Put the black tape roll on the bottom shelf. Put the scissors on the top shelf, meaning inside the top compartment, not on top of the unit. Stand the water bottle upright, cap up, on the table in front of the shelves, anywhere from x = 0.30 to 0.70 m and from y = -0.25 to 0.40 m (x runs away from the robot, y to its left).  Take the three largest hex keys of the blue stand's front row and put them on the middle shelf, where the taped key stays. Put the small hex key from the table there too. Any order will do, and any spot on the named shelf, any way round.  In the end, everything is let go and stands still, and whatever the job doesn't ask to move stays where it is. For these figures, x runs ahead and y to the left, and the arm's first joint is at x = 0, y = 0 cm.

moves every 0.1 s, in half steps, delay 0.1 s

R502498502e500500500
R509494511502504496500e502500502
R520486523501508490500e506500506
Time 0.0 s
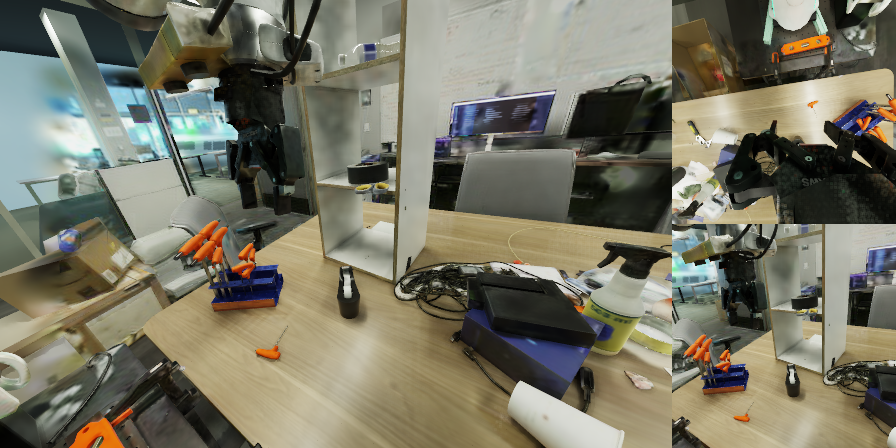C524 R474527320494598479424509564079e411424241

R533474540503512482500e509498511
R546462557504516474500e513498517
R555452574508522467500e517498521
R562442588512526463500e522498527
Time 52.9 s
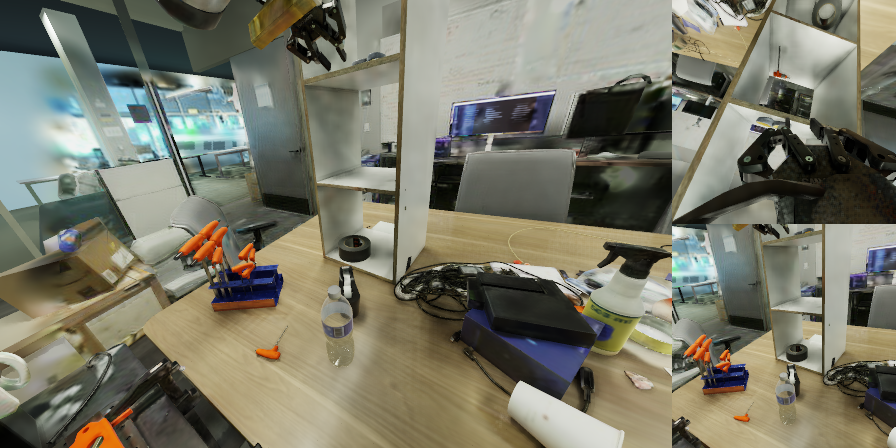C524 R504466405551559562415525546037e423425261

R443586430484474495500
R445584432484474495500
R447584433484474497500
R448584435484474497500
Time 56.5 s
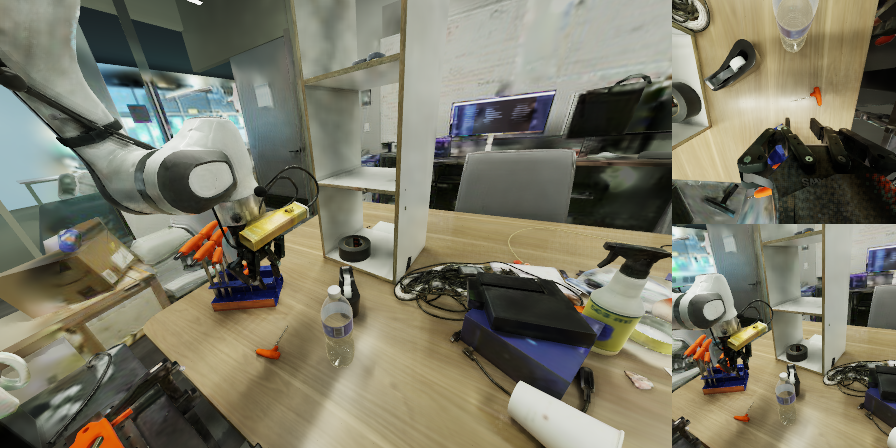C524 R454582352508600506447509416037e422431279

R466578446485470485500
R477554459491482489500
R479548459493484488500
R481540461495486488500
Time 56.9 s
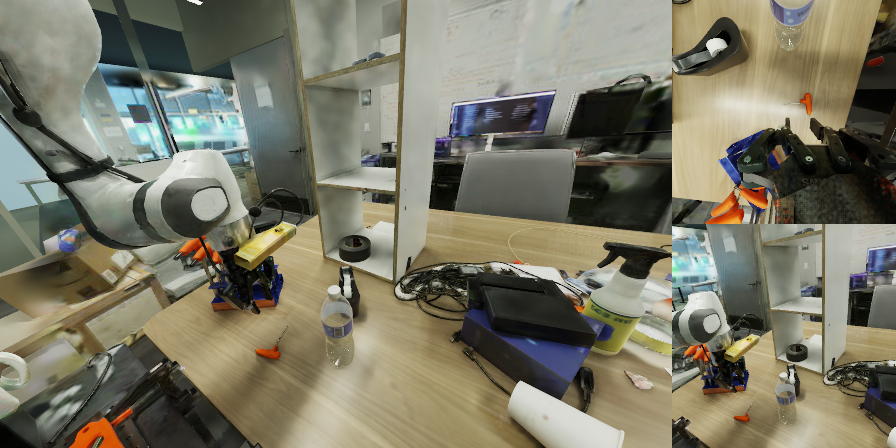C524 R449593346513599498460504408037e420434287

R483538461495486488500
R484528469497490492500
R486524473500492494500
R488520475500494494500
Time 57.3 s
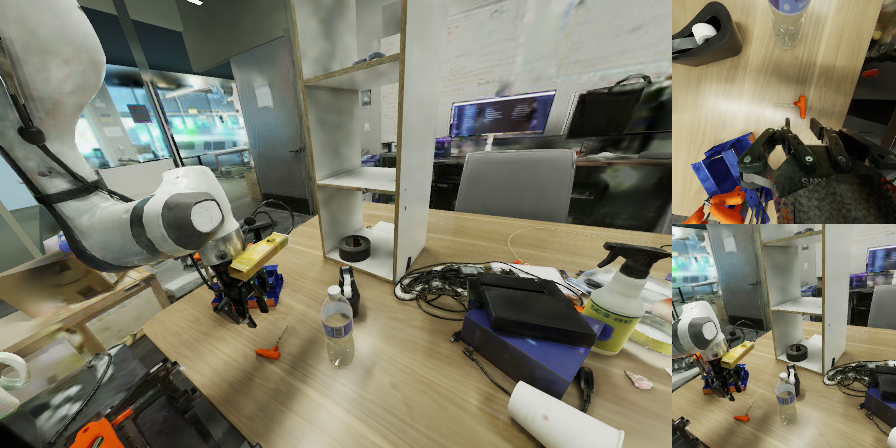C524 R447598341518598495468501405037e416437291

R488518475500494494500
R488518475502494496500
R488516477502496496500
R488514477502496496500
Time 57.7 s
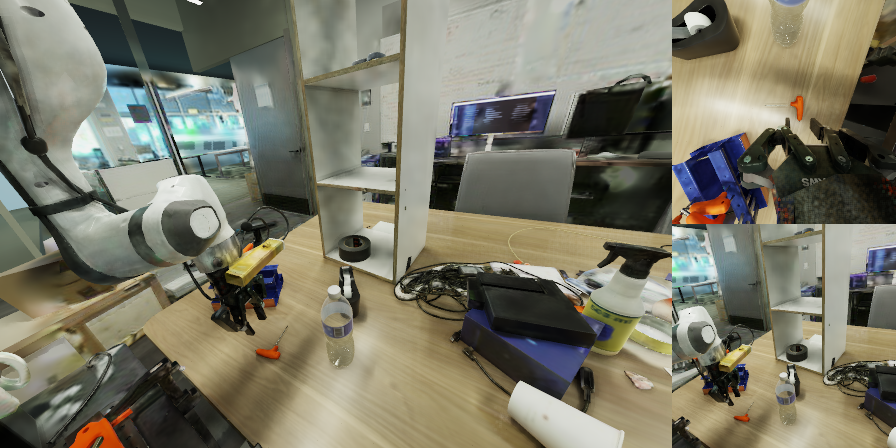C524 R446602339521598493472499404037e413439294

R489512479502496496500
R489512479502496496500
R491508483
R493504484
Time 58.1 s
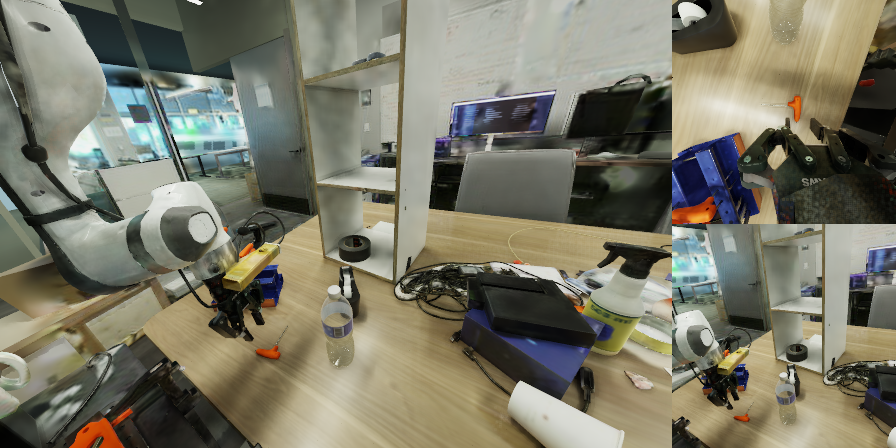C524 R445604337523597492475498403037e411441296

R493500486
R495498488
R495496490
R495496490506502502500
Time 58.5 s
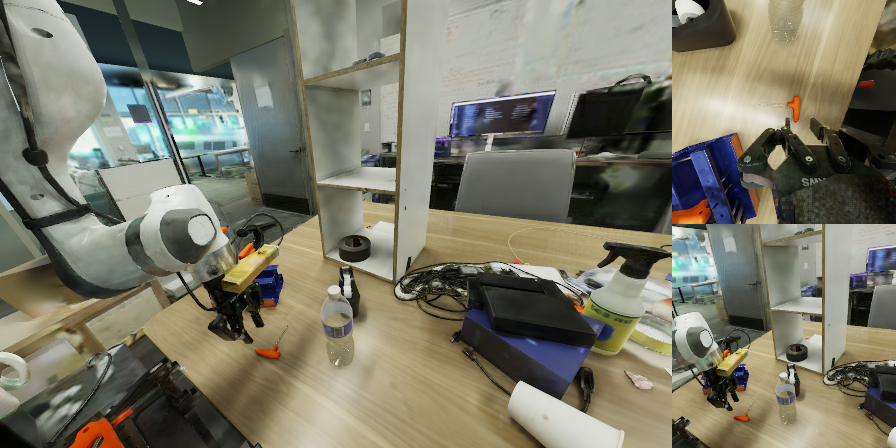C524 R445605337524597492476498403037e410441297

R493496490
R493496490
R496494494
R496494498
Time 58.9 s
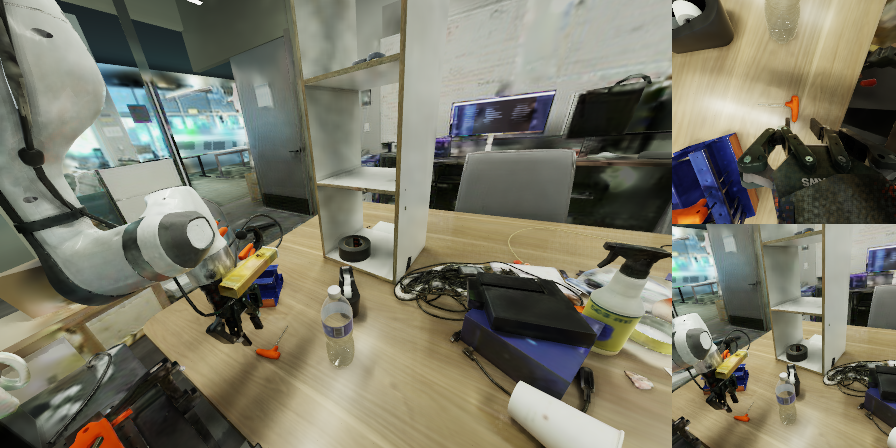C524 R445605336524597494475500403037e410441297

R498492502
R498494502
R498494502
hold
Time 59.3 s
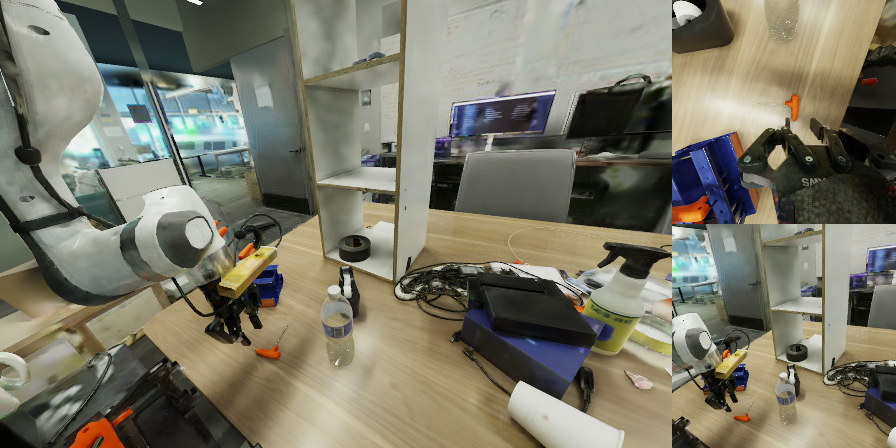C524 R444604336523597495475501403037e410441296

hold
hold
R502502498
R502502498
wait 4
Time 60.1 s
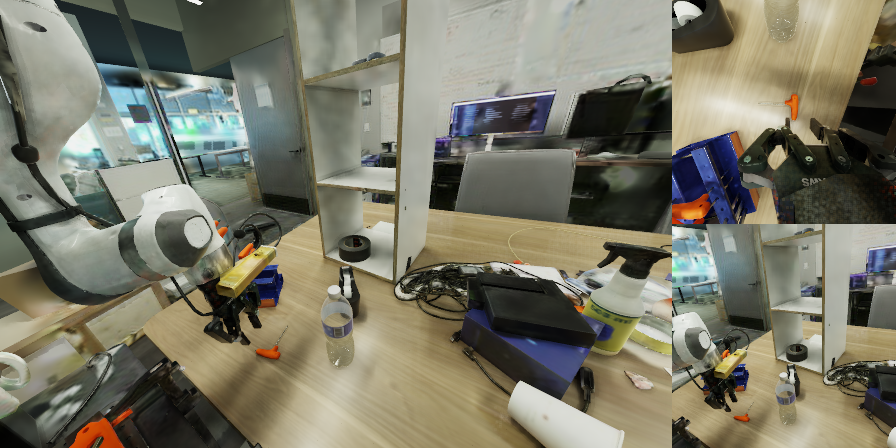C524 R444604336523597495475501403037e411440296

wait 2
R510522499
R516540499
R516542499
R516554505
R515556509
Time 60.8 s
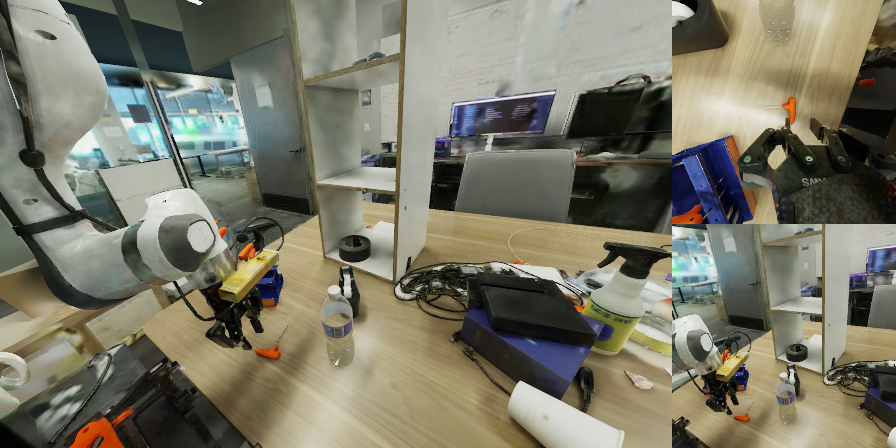C524 R446606334523597493474499403037e411442298

R513558511
R511552513
R509548513
R507542514
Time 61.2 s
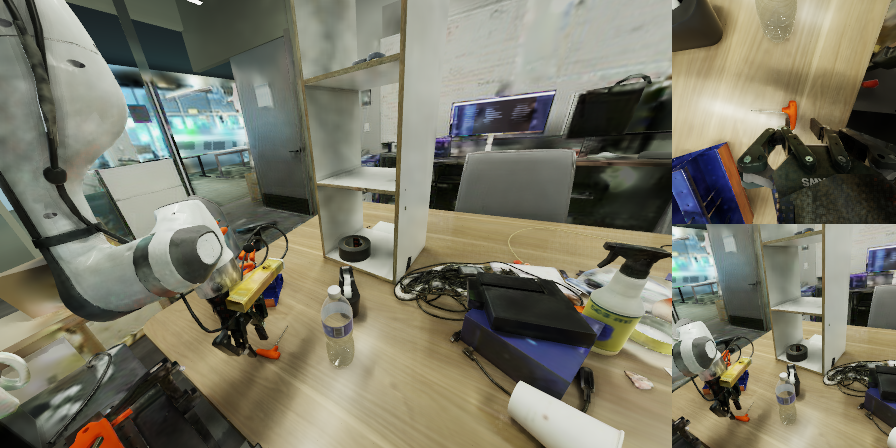C524 R447611333523597493475499403037e411446303

R507540514
R505538512
R505538512
R503536512
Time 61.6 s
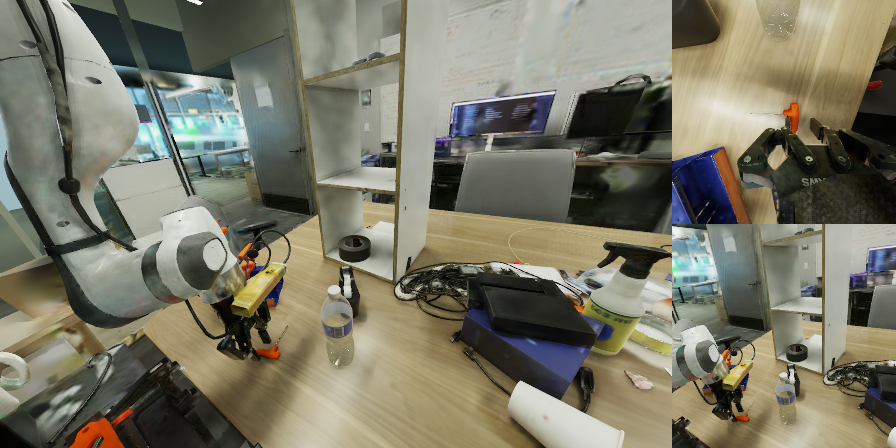C524 R449614333524597493475499403037e412449306

R501532512
R501526512
R499522512
R499520510
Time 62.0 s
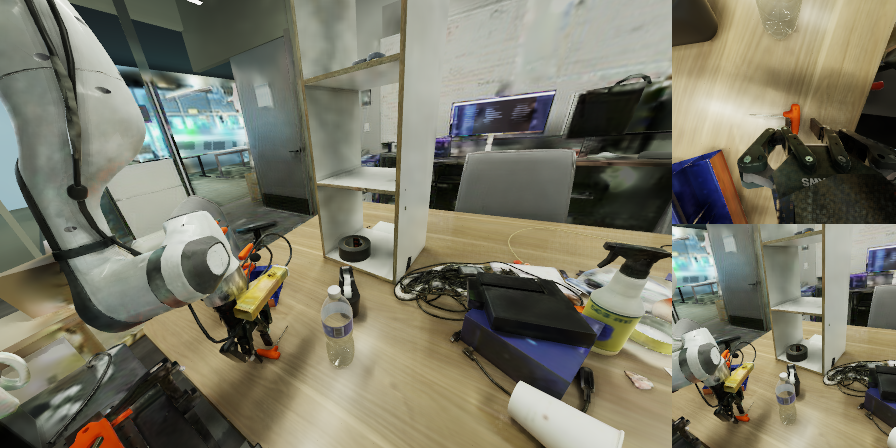C524 R449616333524597493476499403037e412451307

R497518510
R497518510
R499518508
R500514506
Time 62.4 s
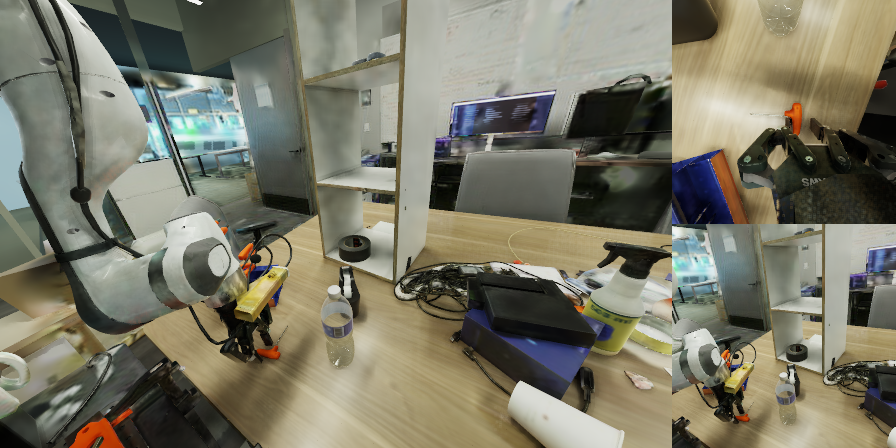C524 R449617334523597494475500403037e412452308

R500508504
hold
hold
R500496500
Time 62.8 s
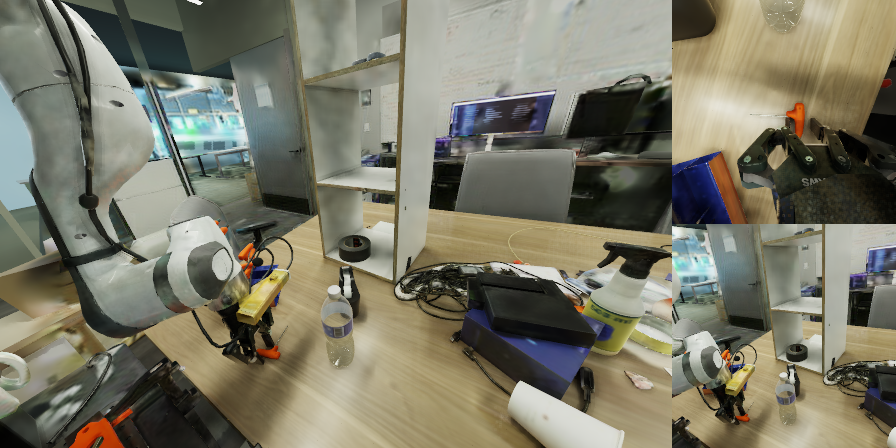C524 R449619335523597494475500403037e412454310

R500496498
R500496498
R500496498
R500496498
R500496498
R500496498
R500496498
R500496498500502500463
R500496498500502500463
R500496498500502500466
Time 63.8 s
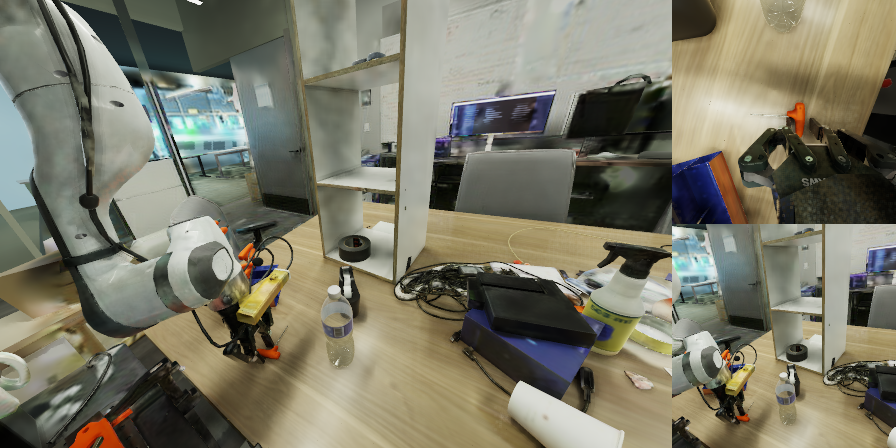C524 R449619335523597494475500403030e412454310

R500496498498500500475
R500492496498500500482
R500492494498500500482
R500492494498500500482
R500494494
R500494494
R499494492
R499494492
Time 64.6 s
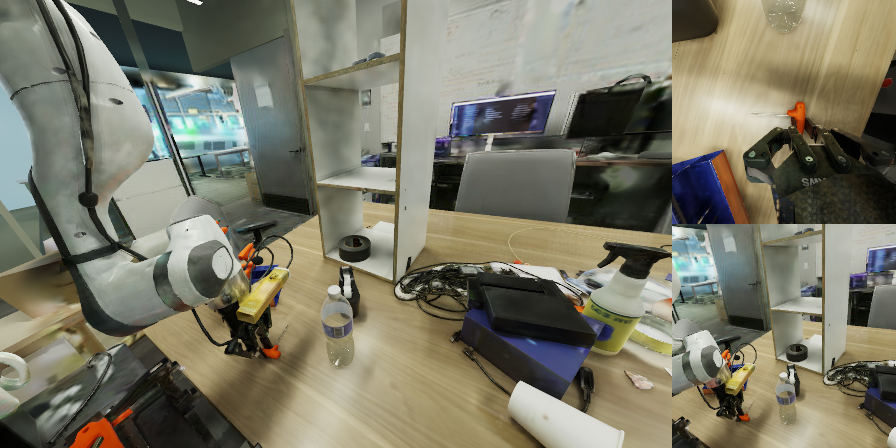C524 R449619335523597495475501403018e412453309

R500496494
R500496496
hold
hold
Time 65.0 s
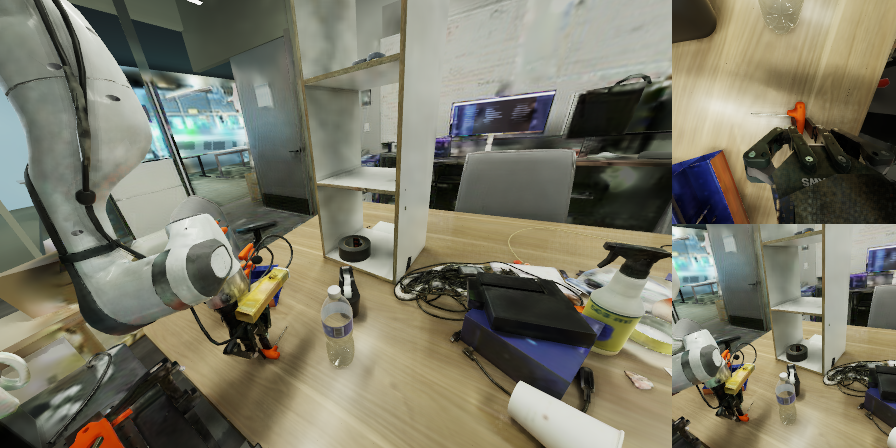C524 R449618334523597494475500403018e412453309

hold
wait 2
R496480502
R490458503
R491416513
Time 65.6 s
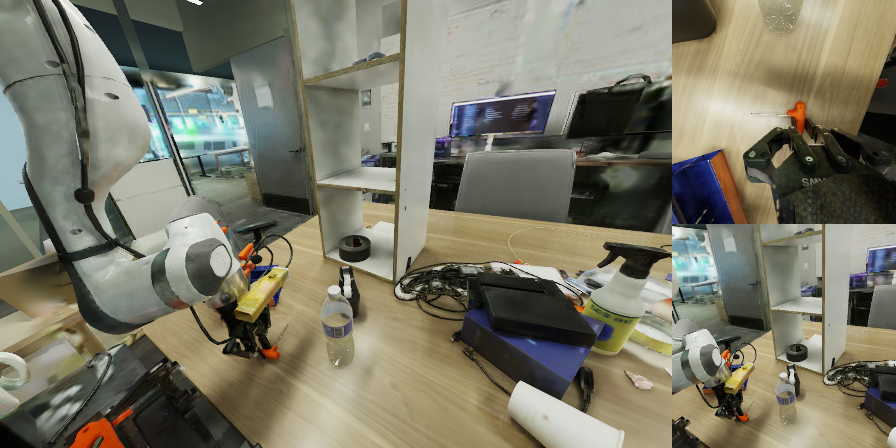C524 R448617334523597493475499403018e413451307

R491382521
R519366541502502502490
R542364555504502504490
R567370566504500506490
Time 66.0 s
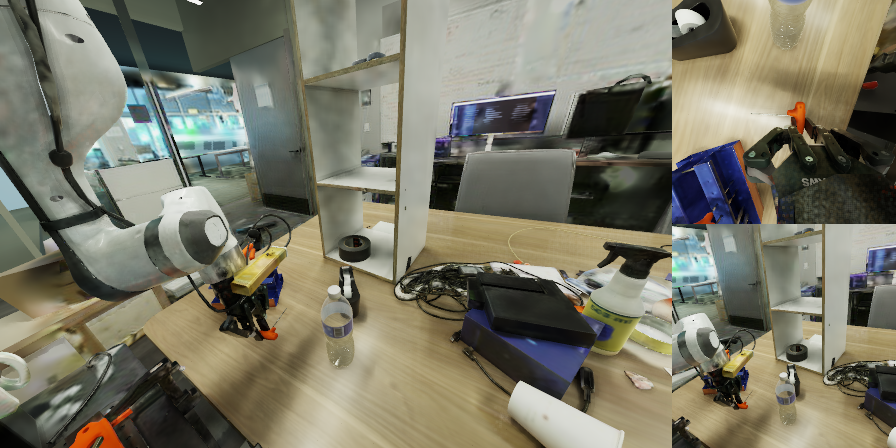C524 R450603339524597493474499403018e416441297

R581380575505500508490
R586388580504500504490
R582396587
R576400589504500498490
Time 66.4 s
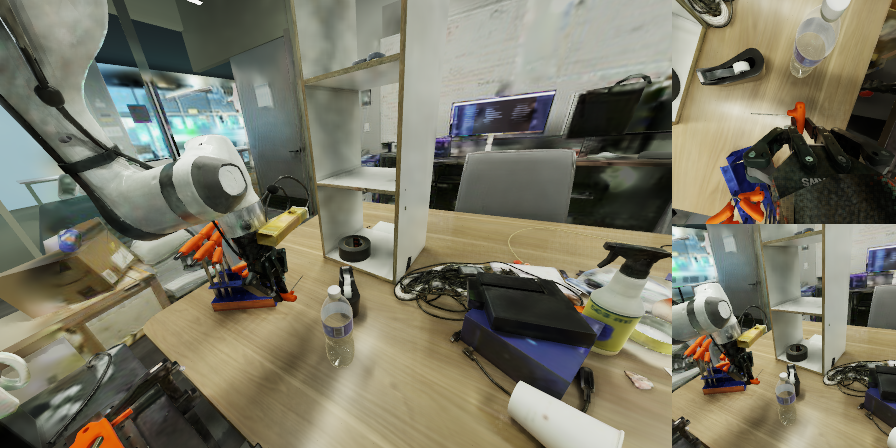C524 R464584348522597495473501404018e423432283

R572402591504502496490
R572402591505502490490
R572402591505504488490
R576402591505504484490
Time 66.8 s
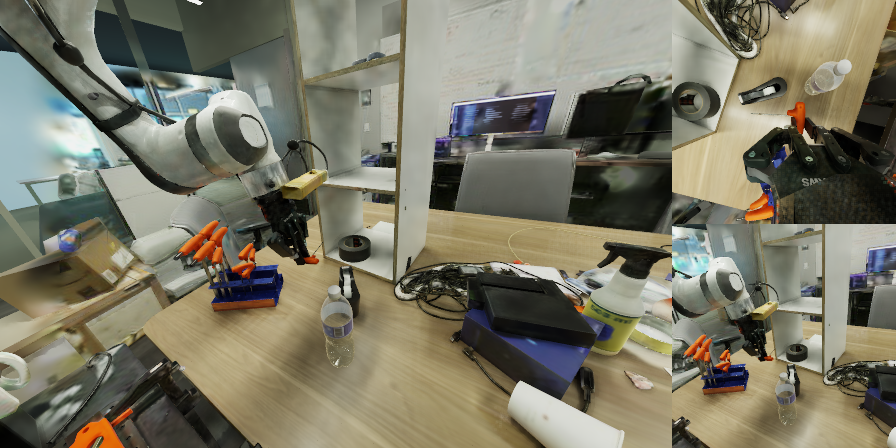C524 R477567358527596497471505404018e425430277

R580400591505502480490
R586402590504504476490
R588404592504506474490
R578420587504506476490
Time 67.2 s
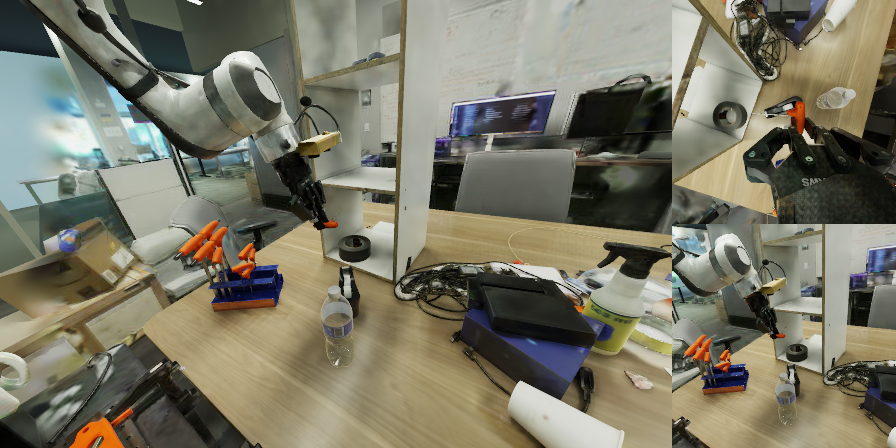C524 R491550369536593499470510405018e425430276

R570438585505506480490
R564458584503504482490
R562470584501504484490
R562480588501504484490
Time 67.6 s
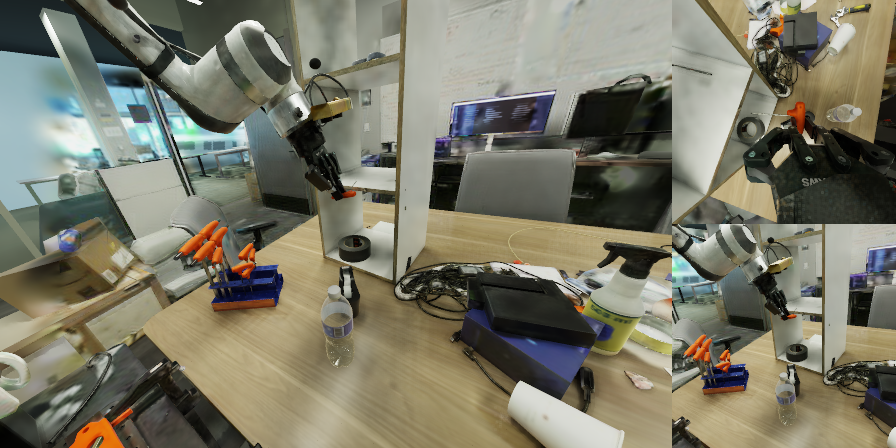C524 R502536376545589500469516406018e426431278

R564484592501502486490
R567494596501502488490
R567502598499500490490
R567516602500498494490
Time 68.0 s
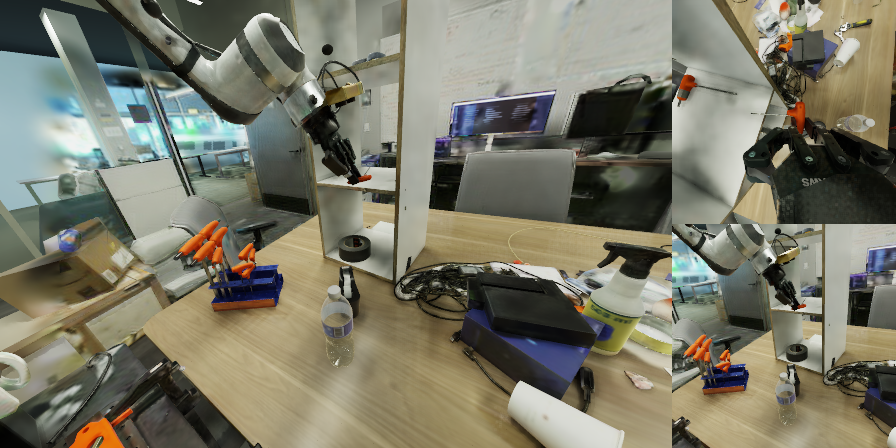C524 R513530383551586500467520408018e428434284

R563526604
R538534590
R530540588
R520540585498496504490
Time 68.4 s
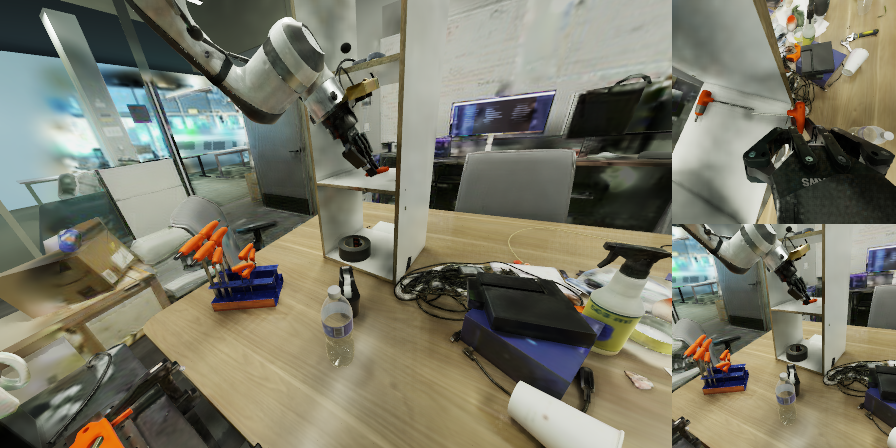C524 R524528391554584500467521408018e431440292

R516538583498496504490
R511538577498494504490
R503546572500494506490
R494552565500494506490
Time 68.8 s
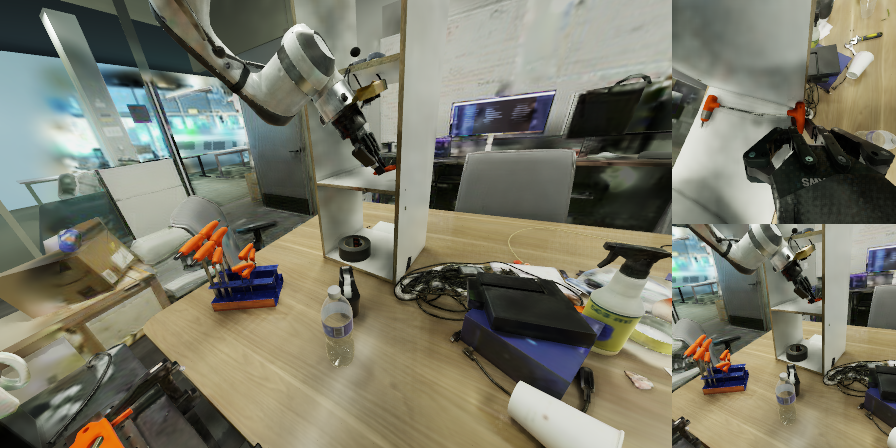C524 R530528395555584499467520408018e434444297

R490554559500494506490
R486554555500494506490
R486554553500494506490
R486554553500494506490
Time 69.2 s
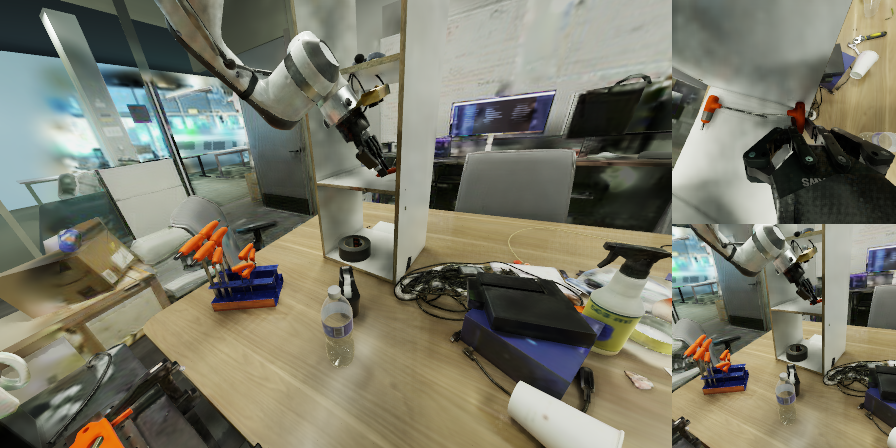C524 R532531398555584499467520408018e436447300

R485552551500494506490
R483548549500494506490
R481544545500494506490
R479542544500494506490
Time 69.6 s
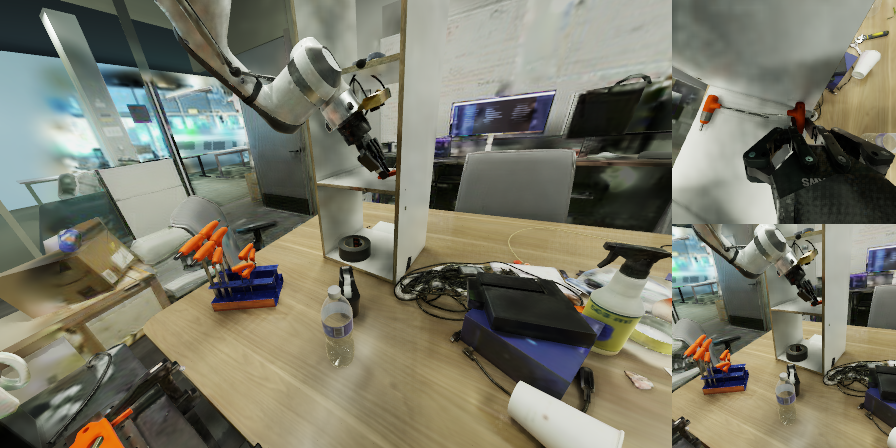C524 R533532399555583498467520408018e436449302

R477540542501494508490
R477540542501494508490
R477540540501494508490
R478536536500494504490
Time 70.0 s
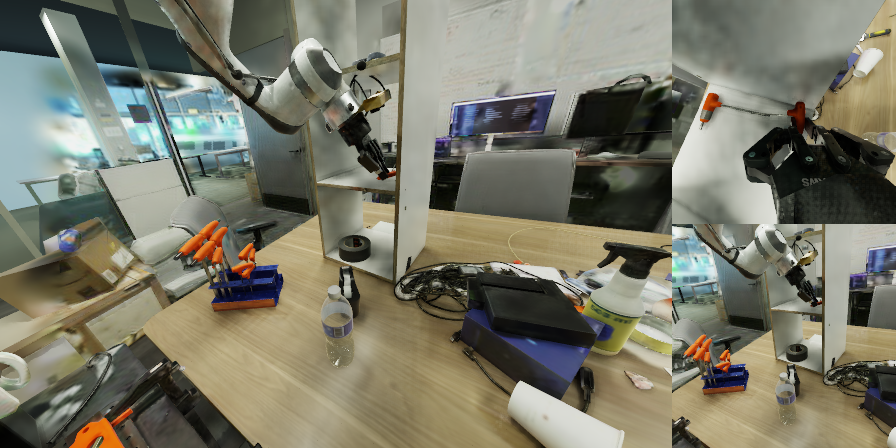C524 R532534401554584499467520408018e437450303

R486526525
R493514515
R499500508
R500494502
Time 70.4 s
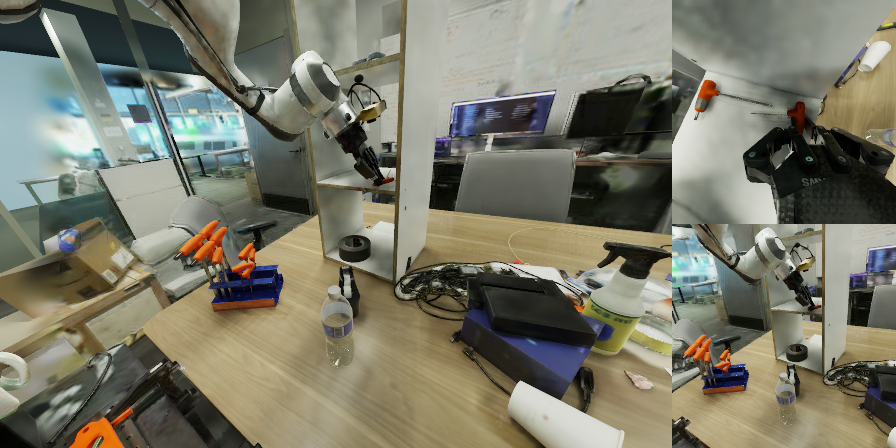C524 R530538404553585500469519407018e437453305

R500492500
R500496496
R500498496
R500498494
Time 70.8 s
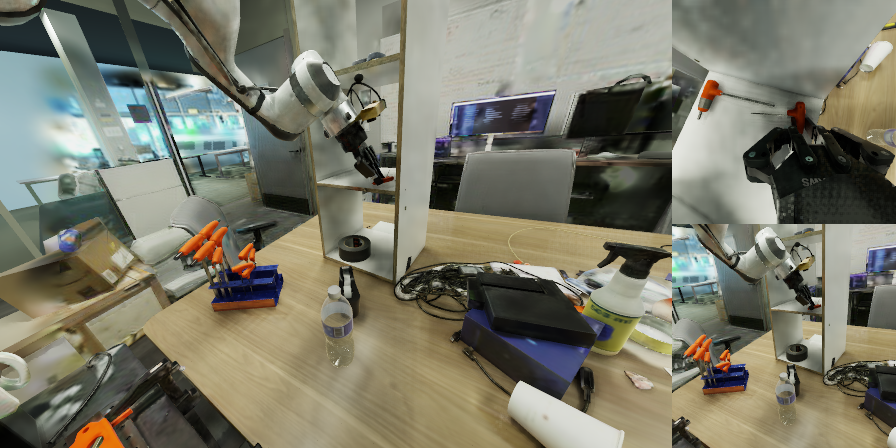C524 R530538405553585500469519407018e437453305

R500498494
R500498494
R498498494
R496500494
R496500494
R496500494
R496500494
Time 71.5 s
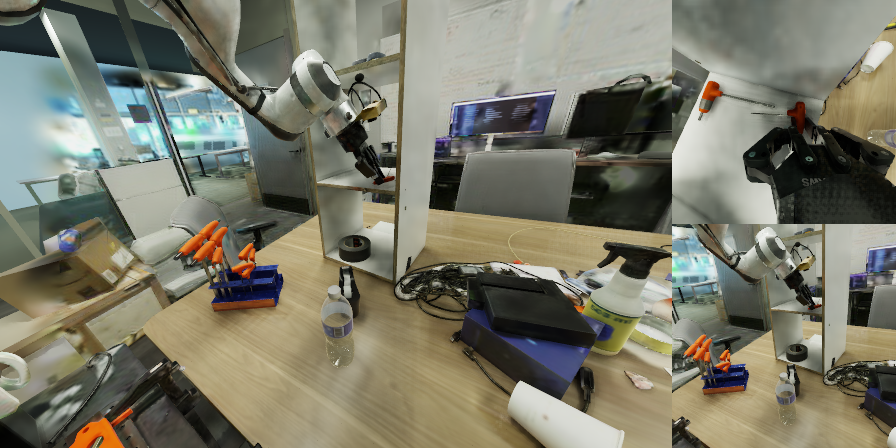C524 R531538405553585500469520407018e437453305

R496498496
R496498498
hold
hold
